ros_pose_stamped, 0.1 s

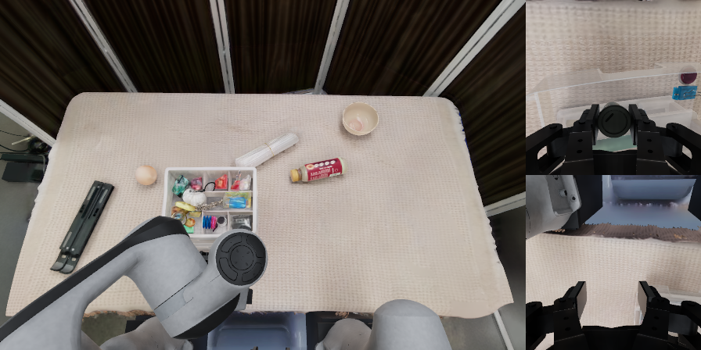R 34 -38 276, 27 -15 -95, -1 99 -16, 48. L 207 66 132, 8 19 -98, 4 98 19, 27. Camera 144 -26 842, 37 1 -93, 1 -100 -1
right_pose: {position: {x: 0.0340, y: -0.0381, z: 0.2762}, orientation: {x: -0.016, y: 0.987, z: -0.078, w: 0.136}}
right_gripper: {position: 0.0484}
left_pose: {position: {x: 0.2070, y: 0.0665, z: 0.1318}, orientation: {x: 0.023, y: 0.994, z: 0.096, w: 0.037}}
left_gripper: {position: 0.0275}

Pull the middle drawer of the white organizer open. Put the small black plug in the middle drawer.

left_pose: {position: {x: 0.2076, y: 0.0677, z: 0.1147}, orientation: {x: 0.022, y: 0.994, z: 0.097, w: 0.042}}
left_gripper: {position: 0.0000}
